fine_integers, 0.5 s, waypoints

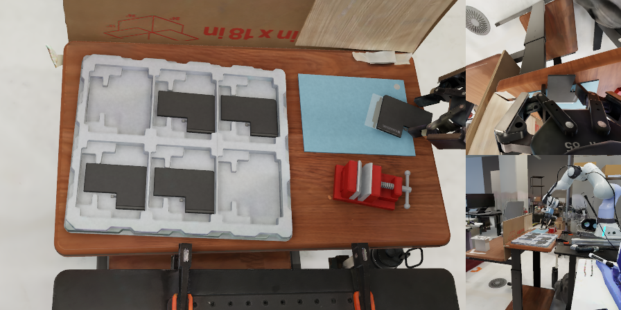R 564 -291 16, 20 49 -85, -93 38 0, 57. Camera 148 200 851, 38 -19 -91, -9 -98 16
56351,-29061,1559,-14745,21966,4176,5711

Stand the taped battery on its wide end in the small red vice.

56437,-28814,1687,-14712,22004,4273,5751
